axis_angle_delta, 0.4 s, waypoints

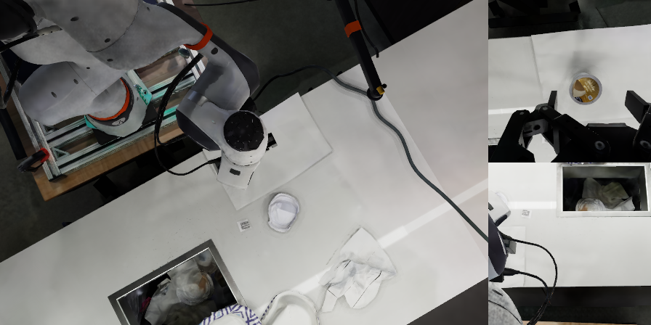R 271 236 78, 0 1 -100, 1 100 1, 88. Camera 420 163 1265, -12 5 -99, 44 90 0

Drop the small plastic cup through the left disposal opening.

position: 0.3 -0.3 -4.8; rotation: -0.93 -0.38 0.00 0.8
